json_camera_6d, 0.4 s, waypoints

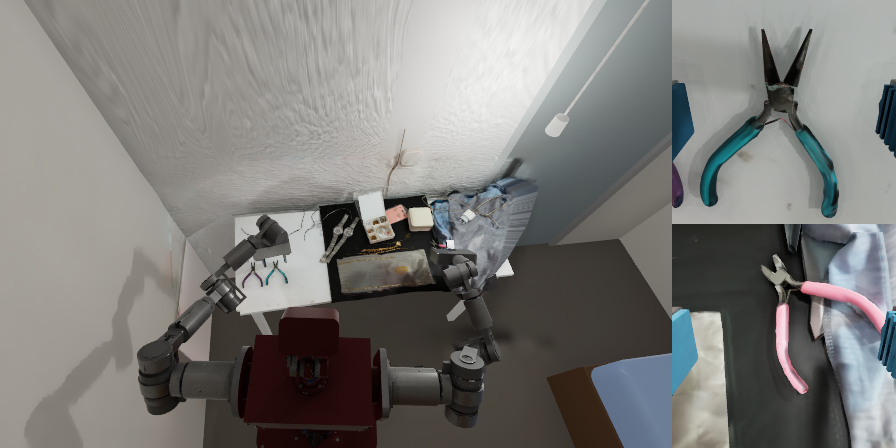R 432 106 1408, -1 -13 99, 100 2 1, 73. L -248 152 1413, -2 53 85, 97 -20 15, 74. Camera 1321, 3 -54 -84
{"right": {"position": [0.432, 0.106, 1.408], "rotation": [0.023, -0.991, -0.131, 1.000, 0.022, 0.011], "gripper": 0.073}, "left": {"position": [-0.248, 0.152, 1.413], "rotation": [-0.247, -0.823, 0.512, 0.969, -0.198, 0.148], "gripper": 0.074}}

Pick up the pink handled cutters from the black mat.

{"right": {"position": [0.432, 0.107, 1.426], "rotation": [0.001, -0.991, -0.132, 1.000, -0.002, 0.026], "gripper": 0.021}, "left": {"position": [-0.237, 0.146, 1.407], "rotation": [-0.309, -0.814, 0.492, 0.950, -0.284, 0.129], "gripper": 0.074}}
